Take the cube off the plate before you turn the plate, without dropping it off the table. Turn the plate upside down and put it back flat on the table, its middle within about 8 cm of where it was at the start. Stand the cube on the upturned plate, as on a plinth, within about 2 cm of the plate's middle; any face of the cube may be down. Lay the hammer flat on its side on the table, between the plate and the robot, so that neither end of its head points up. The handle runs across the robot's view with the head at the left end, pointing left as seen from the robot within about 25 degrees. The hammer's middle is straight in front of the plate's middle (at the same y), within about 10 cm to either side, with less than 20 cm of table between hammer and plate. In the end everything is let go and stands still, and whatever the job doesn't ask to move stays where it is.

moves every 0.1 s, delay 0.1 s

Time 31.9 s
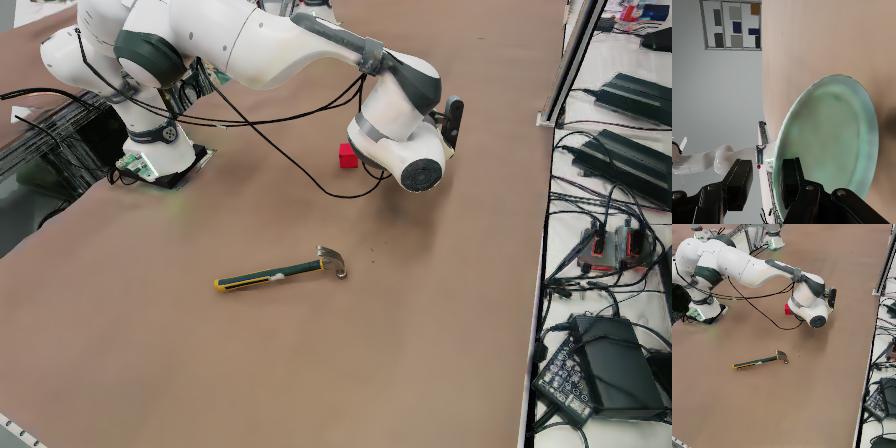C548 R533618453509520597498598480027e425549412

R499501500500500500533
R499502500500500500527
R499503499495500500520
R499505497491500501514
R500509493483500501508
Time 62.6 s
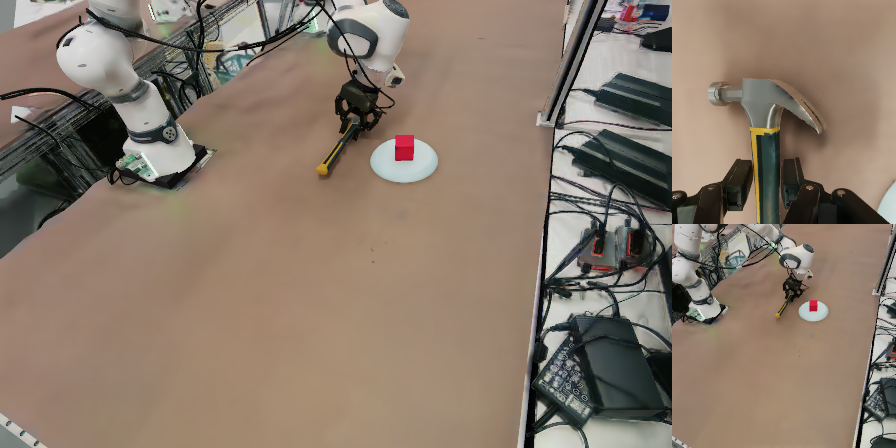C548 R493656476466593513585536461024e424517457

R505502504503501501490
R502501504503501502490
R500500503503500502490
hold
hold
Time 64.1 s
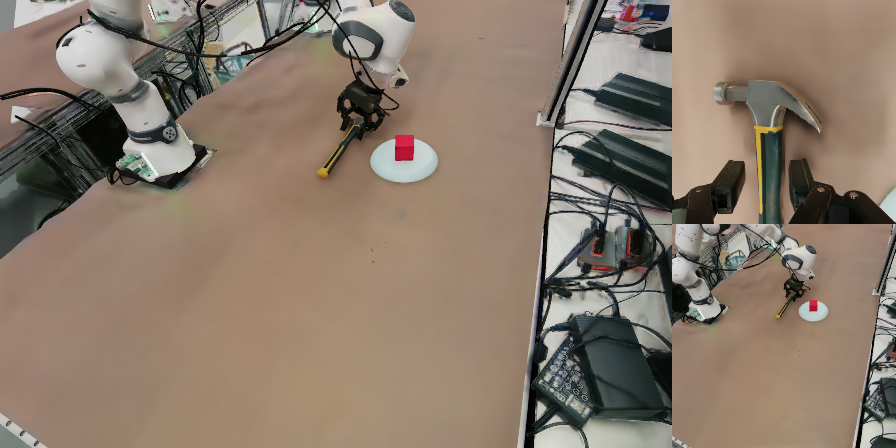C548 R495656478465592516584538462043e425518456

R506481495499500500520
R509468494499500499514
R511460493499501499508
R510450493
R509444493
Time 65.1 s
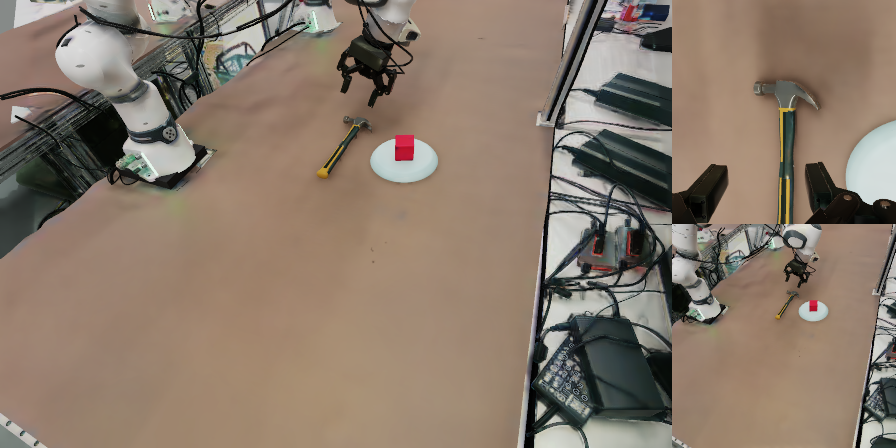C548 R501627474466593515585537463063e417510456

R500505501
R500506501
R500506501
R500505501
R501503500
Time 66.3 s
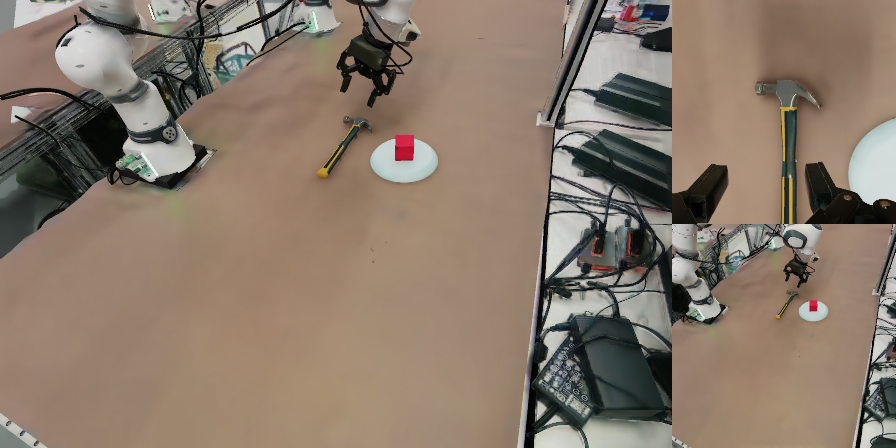C548 R500628475465592516584538462063e418511455

hold
hold
hold
hold
hold
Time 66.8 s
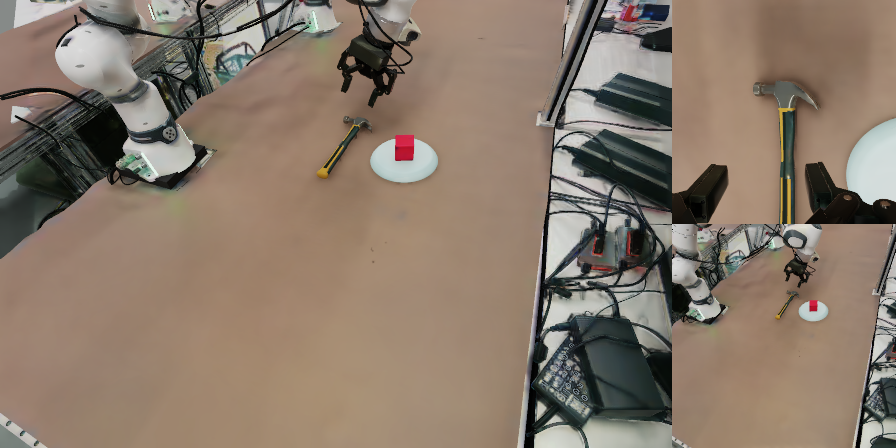C548 R501628475466593516584538461063e418511455

hold
hold
hold
hold
hold
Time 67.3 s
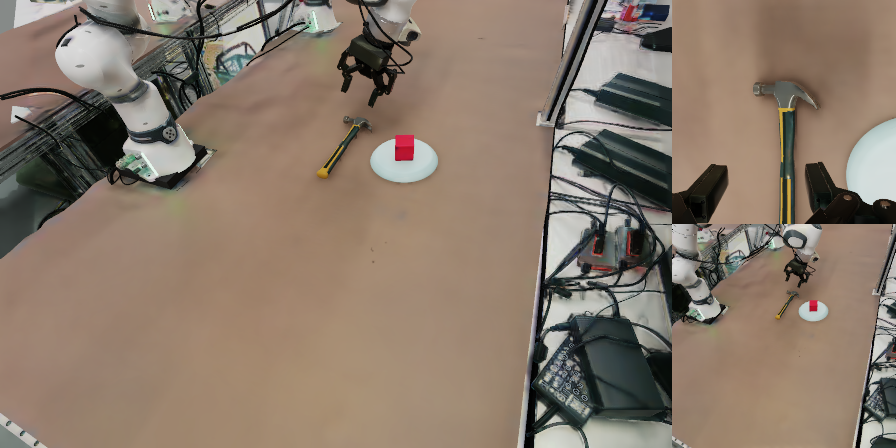C548 R501628475466593516584538461063e418511455

hold
hold
hold
hold
hold
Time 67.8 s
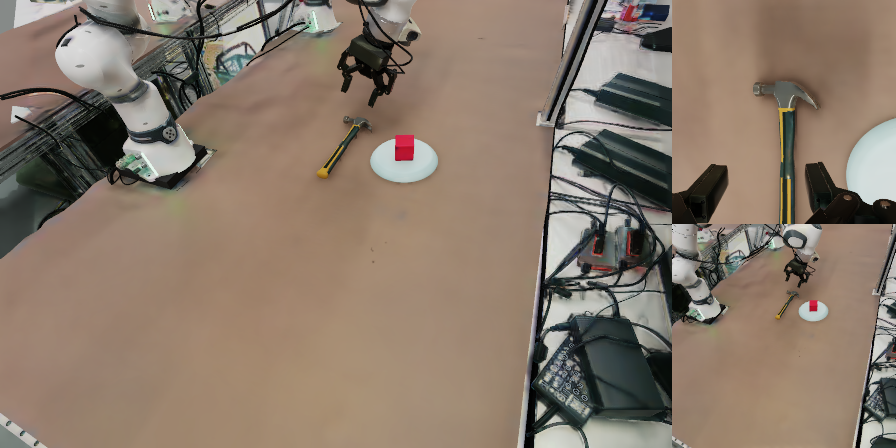C548 R501628475466593516584538461063e418511455

done
